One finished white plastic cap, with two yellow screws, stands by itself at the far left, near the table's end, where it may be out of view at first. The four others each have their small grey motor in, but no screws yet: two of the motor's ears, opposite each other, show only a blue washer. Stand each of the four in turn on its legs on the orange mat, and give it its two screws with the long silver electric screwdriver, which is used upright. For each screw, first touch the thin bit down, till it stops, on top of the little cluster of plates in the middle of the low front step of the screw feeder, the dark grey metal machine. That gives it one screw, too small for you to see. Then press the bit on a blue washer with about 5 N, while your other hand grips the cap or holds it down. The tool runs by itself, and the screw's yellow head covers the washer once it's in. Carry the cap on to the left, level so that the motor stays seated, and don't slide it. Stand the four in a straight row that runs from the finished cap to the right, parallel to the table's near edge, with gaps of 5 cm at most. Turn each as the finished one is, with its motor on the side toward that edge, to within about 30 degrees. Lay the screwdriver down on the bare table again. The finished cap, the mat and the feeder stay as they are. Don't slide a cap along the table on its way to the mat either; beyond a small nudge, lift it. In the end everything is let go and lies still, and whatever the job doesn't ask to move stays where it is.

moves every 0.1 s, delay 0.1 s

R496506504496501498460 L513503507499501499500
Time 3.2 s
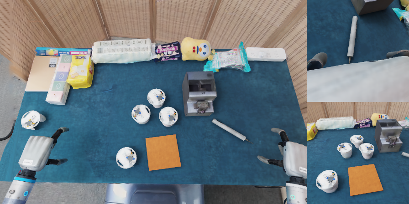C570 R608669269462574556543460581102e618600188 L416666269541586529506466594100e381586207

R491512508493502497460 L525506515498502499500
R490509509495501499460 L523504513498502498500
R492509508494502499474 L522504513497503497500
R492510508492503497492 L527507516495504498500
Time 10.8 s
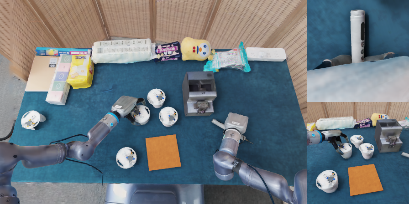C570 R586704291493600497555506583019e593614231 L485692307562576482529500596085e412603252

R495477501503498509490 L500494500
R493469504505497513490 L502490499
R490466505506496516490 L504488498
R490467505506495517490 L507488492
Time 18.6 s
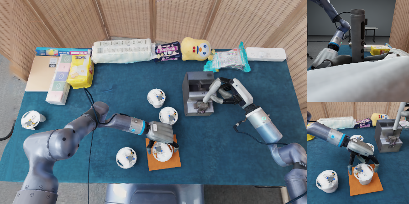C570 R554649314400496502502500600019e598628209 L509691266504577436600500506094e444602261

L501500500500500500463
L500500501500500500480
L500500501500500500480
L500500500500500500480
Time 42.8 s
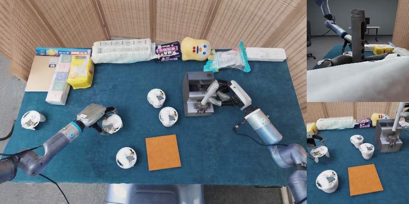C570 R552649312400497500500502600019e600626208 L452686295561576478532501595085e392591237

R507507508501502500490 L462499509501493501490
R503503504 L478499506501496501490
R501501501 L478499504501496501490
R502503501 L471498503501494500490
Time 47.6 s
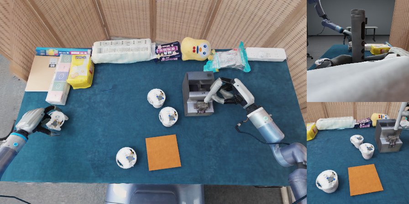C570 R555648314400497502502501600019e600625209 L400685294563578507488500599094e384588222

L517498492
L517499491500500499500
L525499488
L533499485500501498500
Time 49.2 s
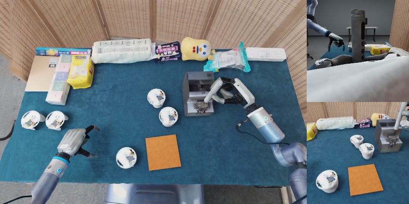C570 R555648314400497502502501600019e600625209 L443685272563578502498499600094e384596216

L519500491
L525501487500500500500
L534500484499501498500
L518500491
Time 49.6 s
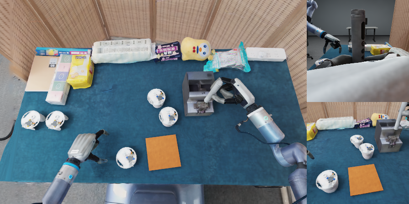C570 R555648314400497502502501600019e600625209 L453685267563578501500499600094e385603215

L519500491
L522501489500501500500
L526500487
L518500491
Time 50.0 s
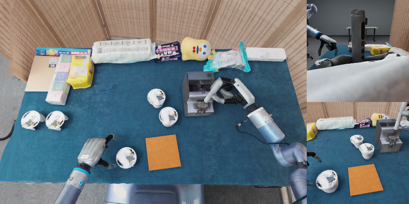C570 R555648314400497502502501600019e600625209 L461685263563577500501499600094e388609214

L511500494
L509500495
L509500495500500500500
L509500495
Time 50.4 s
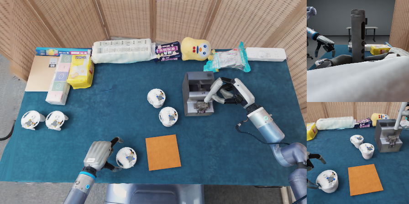C570 R555648314400497502502501600019e600625209 L466685261564577499502499600094e390614213

L506500496
L506500497
L505500497
L505500497499500499500
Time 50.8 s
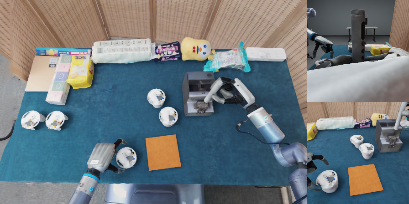C570 R555648314400497502502501600019e600625209 L469685259564577499502499600094e391617212

L505500497
L504500497
L502500499
L500500500
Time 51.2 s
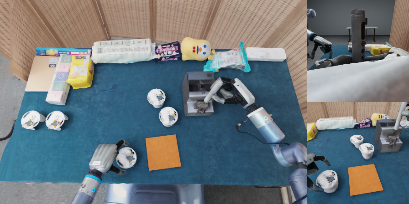C570 R555648314400497502502501600019e600625209 L470685258564577498502500600094e392618212

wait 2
L499506500
L499511500
L500511500
L501508499
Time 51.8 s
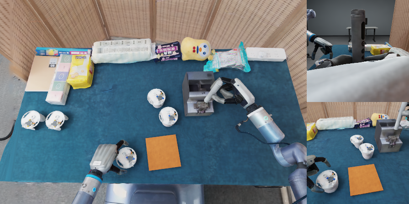C570 R555648314400497502502501600019e600625209 L470688259564577499502500600094e393619212

L501506499
L501506499
L500507499
L500507499
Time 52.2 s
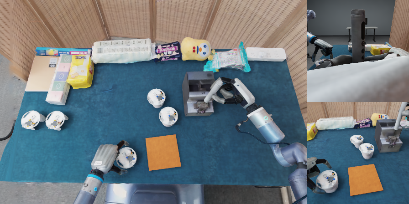C570 R555648314400497502502501600019e600625209 L470691259564577499502500600094e394620212

L500506499
L501504499
L501502499
hold
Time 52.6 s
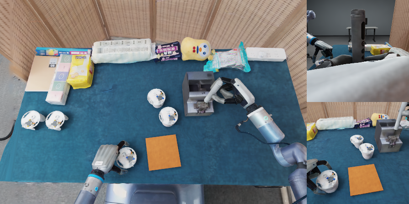C570 R555648314400497502502501600019e600625209 L470693259564577499502500600094e394621212

hold
hold
L500500500500500500463
L500500500500500500463
L500500500500500500479
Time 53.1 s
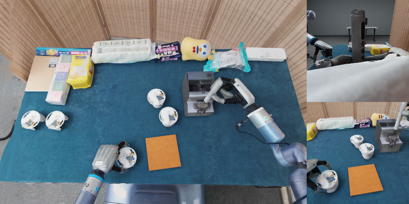C570 R555648314400497502502501600019e600625209 L470692259564577499502500600085e394620212

L500500500500500500479
L500500500500500500479
L501494500500504500490
L501488500500508500490
L508486503501514501490
L515487505501519501490
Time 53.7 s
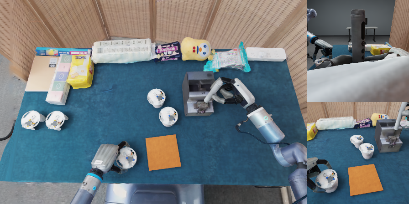C570 R555648314400497502502501600019e600625209 L471689258563577491513500599085e392615217

L520490506500520500490
L520494506500520501490
L520496506501520501490
L520497507501520500490
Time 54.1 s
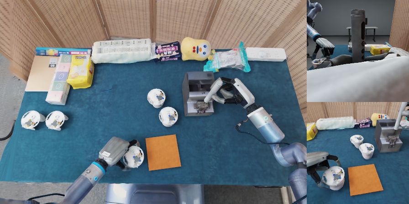C570 R555648314400497502502501600019e600625209 L480686260559576473541501591085e393605231

L521498507501520500490
L521499507502520501490
L521499506502521501490
L521499506502521501490
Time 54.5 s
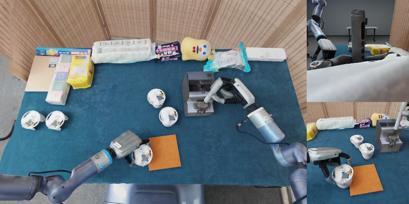C570 R555648314400497502502501600019e600625209 L489686261550575457565500576085e399598243

L521500507502521502490
L521501507502521501490
L521501507503521501490
L521503505503521501490
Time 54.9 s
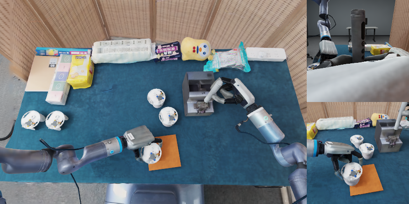C570 R555648314400497502502501600019e600625209 L498686264535576445584501555085e412594254

L522503504503521500490
L519504503503519500490
L513502502502513500490
L510503501501511500490
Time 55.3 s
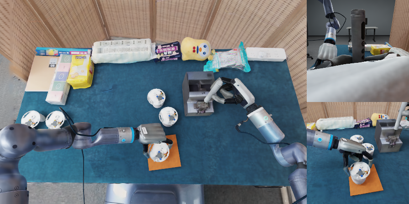C570 R555648314400497502502501600019e600625209 L505687265521577439594500534085e427593261

L509505501501511500490
L509505500501510500490
L507504500500508500490
L506502500501506499490
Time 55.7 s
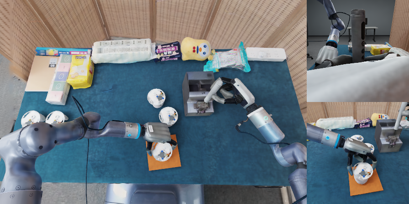C570 R555648314400497502502501600019e600625209 L508690266513577437598501522085e435596262

L504503499501504499490
L502504498500504500490
L502505499500504500490
L502503499500503500490
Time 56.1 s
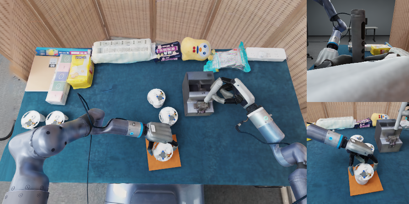C570 R555648314400497502502501600019e600625209 L509691266510577437599500517085e439599262

L502502499
L502501499
L502501499
L501501499
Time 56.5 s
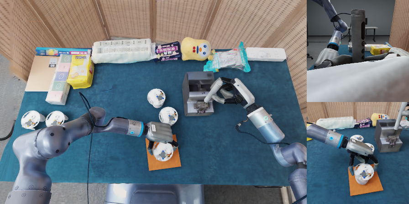C570 R555648314400497502502501600019e600625208 L509691266510577436599500516085e440600262

L501501499
L501501499
L501501499
L502501499
L502501499
L501501499
R495498494500499500490 L501501499501501500519
R490496488500498500490 L501501499501501500519
R484498479500495500490 L501499499501500500511
R481501473500494499490 L501495500500500500505
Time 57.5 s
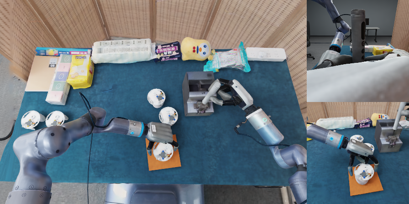C570 R551647309400496498498501600019e601625205 L509692265509577437599501515094e439599262

R486502481500496499490 L501495502
R487502481499496500490 L501493502500494500500
R483503476499495500490 L500490500500487499500
R483503477500495500490 L499491502500487500500
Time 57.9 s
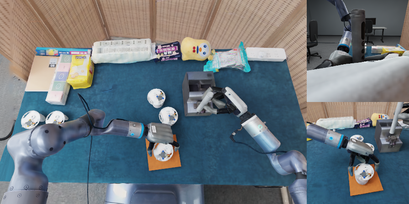C570 R543647300400497491491501600019e602626200 L510689265515577438597500523094e436596262

R484503478500495500490 L499495502499487500500
R481503474500494500490 L500497502500485499500
R483503477500495500490 L499499501499487500500
R483502477500495500490 L500498501498487500500
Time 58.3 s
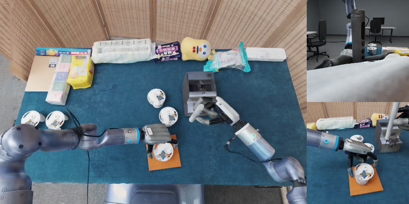C570 R536648291401497483483501599019e603626196 L509689265526577442591500541094e425596260

R480503474500494500490 L500498502500485500500
R483503477500495500490 L499498500498487499500
R483503478500495500490 L501497500497486499500
R480503474500494500490 L501498501500485500500
